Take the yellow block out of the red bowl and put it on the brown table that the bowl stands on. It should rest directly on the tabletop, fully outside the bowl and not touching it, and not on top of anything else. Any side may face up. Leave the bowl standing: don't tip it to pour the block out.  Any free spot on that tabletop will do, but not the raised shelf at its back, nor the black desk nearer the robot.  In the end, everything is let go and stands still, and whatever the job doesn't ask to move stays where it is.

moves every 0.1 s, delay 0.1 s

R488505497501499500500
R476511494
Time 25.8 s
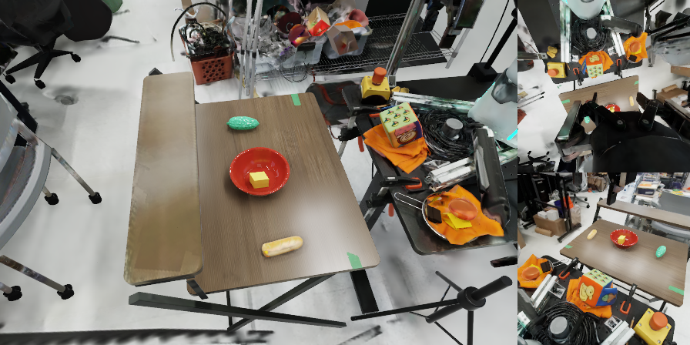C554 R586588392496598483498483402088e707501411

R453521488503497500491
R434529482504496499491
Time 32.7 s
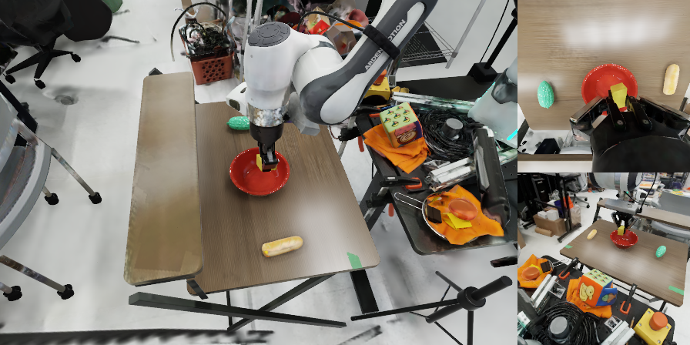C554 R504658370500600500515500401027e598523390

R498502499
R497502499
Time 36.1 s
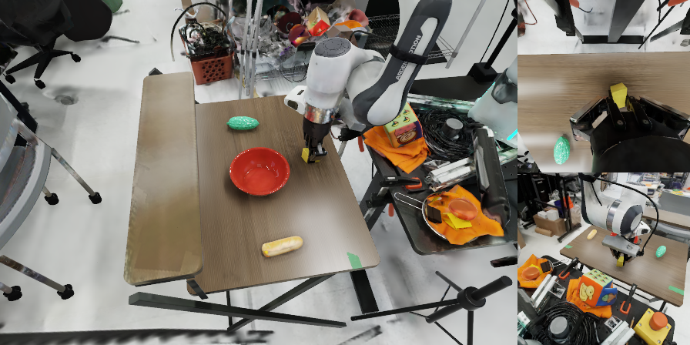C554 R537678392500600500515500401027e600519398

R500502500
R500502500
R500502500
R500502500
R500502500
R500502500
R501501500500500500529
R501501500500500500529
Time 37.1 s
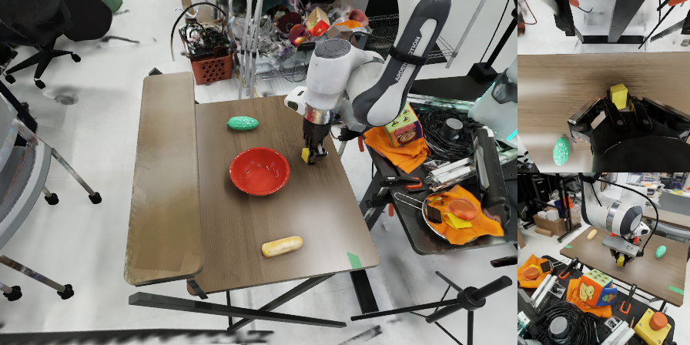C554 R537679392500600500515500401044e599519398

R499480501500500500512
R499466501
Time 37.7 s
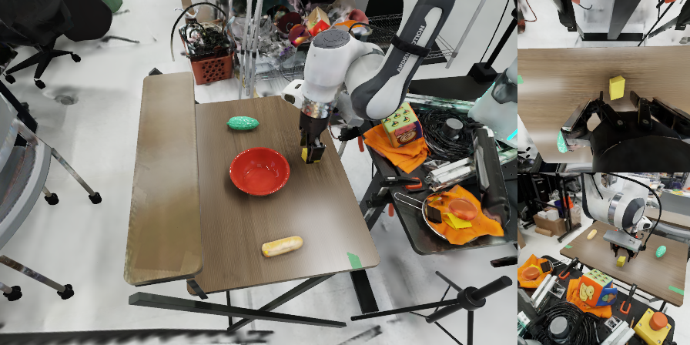C554 R533668392498600499515500401072e604513398

R517449503501500498516
R518466504501500497508
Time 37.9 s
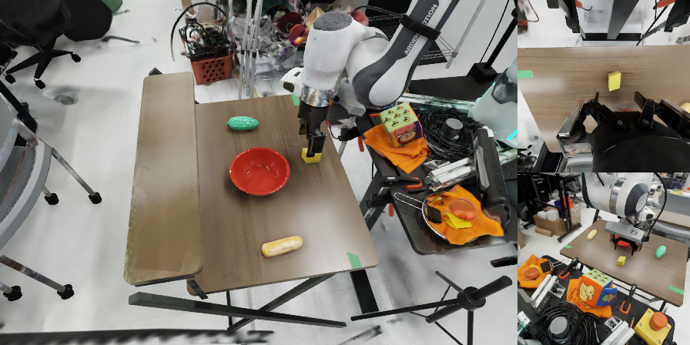C554 R533661391497600499515499401089e608509399

R519479504501500497500
R517486504501500497500
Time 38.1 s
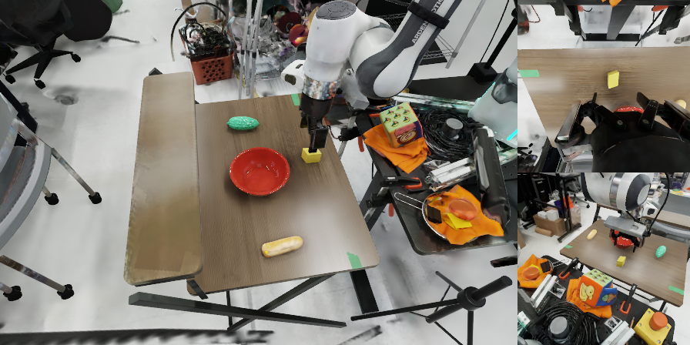C554 R533659391498600499515499401089e610508399

R515488504501500497500
R514487504
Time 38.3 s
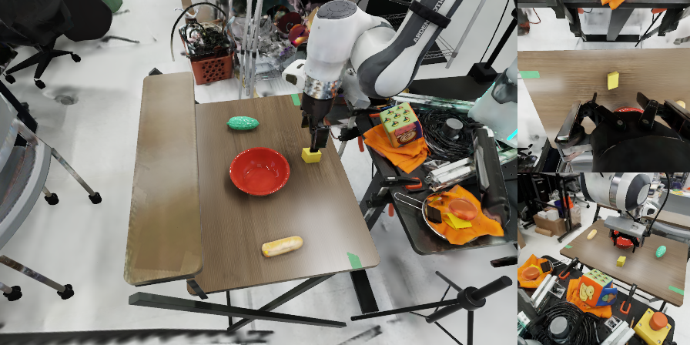C554 R535659392499600499515499401089e611507399

R511486504
R507488503
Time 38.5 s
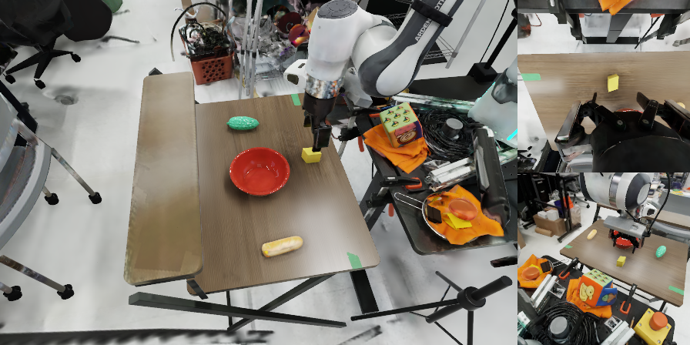C554 R536658392500600499515499401089e612506399

R504491501
R502496500
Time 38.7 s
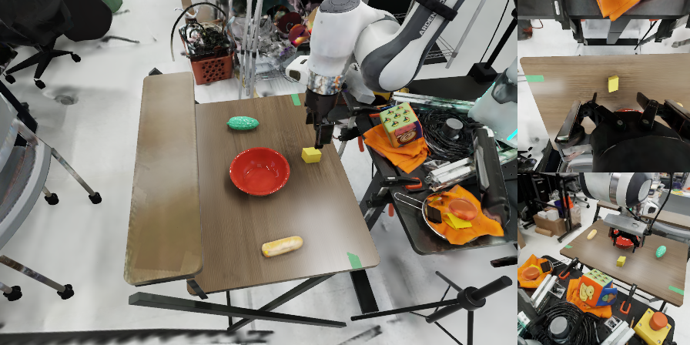C554 R537656393500600499515499401089e614505400

hold
R499503499
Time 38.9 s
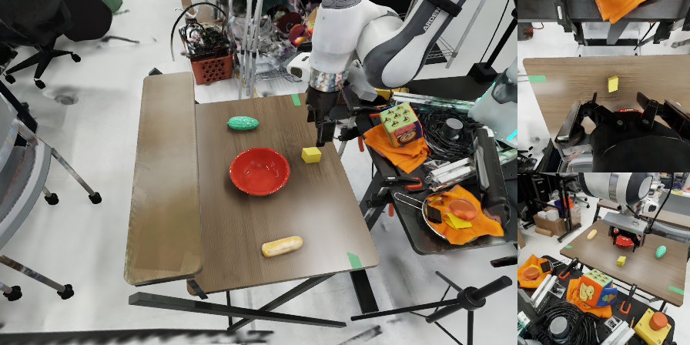C554 R538655393500600499515499401089e615504400

R498504500
R497503500
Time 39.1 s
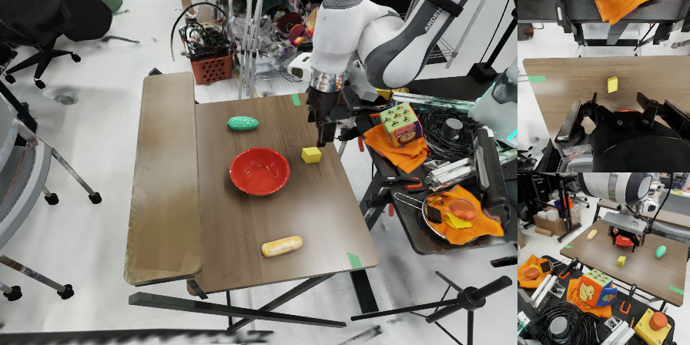C554 R538655392500600499515499401089e615504399

R497503501
R497503500
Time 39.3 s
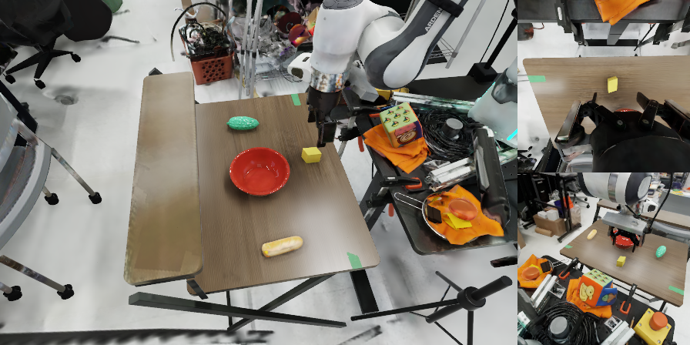C554 R538655392500600500516500401089e615504399

R497503500
R497503500
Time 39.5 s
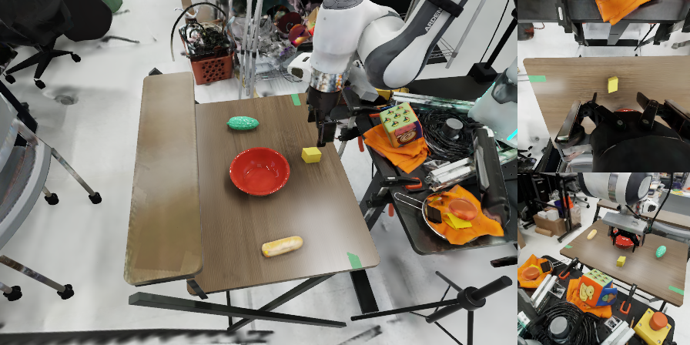C554 R538655393501600500516500401089e615504399

R497503500
R496502499
